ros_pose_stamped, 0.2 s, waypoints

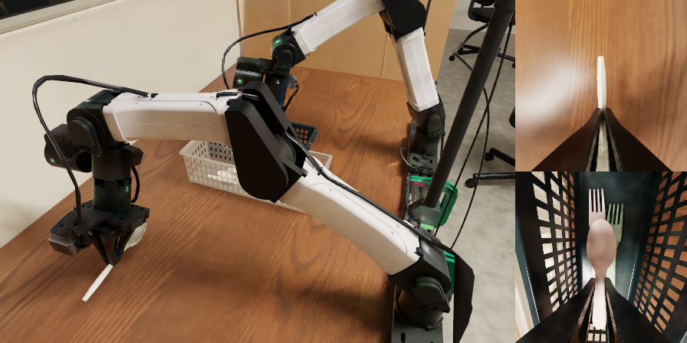R 397 -96 53, 18 2 -98, 3 -100 -2, 14. L 491 367 73, -2 38 -92, 100 1 -2, 8. Camera 120 633 540, 30 -74 -60, -93 -37 0
right_pose: {position: {x: 0.3968, y: -0.0959, z: 0.0528}, orientation: {x: -0.996, y: -0.014, z: -0.091, w: 0.011}}
right_gripper: {position: 0.0144}
left_pose: {position: {x: 0.4906, y: 0.3665, z: 0.0729}, orientation: {x: -0.692, y: -0.695, z: -0.129, w: 0.145}}
left_gripper: {position: 0.0081}

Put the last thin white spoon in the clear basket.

right_pose: {position: {x: 0.3879, y: -0.0972, z: 0.0368}, orientation: {x: -0.997, y: -0.011, z: -0.077, w: 0.003}}
right_gripper: {position: 0.0000}
left_pose: {position: {x: 0.4953, y: 0.3667, z: 0.0828}, orientation: {x: -0.697, y: -0.689, z: -0.135, w: 0.145}}
left_gripper: {position: 0.0000}
